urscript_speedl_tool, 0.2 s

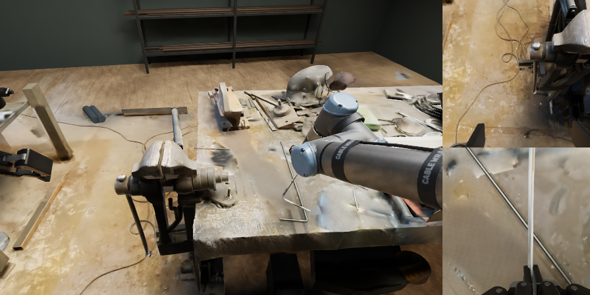R 278 595 624, -9 97 23, 80 21 -56, 6. L -366 325 316, -9 87 48, 99 2 14, 88. Camera 712, 0 62 78, 100 0 0

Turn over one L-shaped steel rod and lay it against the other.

speedl(in_tool([0.005, 0.104, -0.268, 0.79, 0.34, 0.99]), a=5) # right
rq_move(255) # right
speedl(in_tool([0.000, 0.000, 0.000, 0.00, 0.00, 0.00]), a=5) # left
rq_move(0) # left
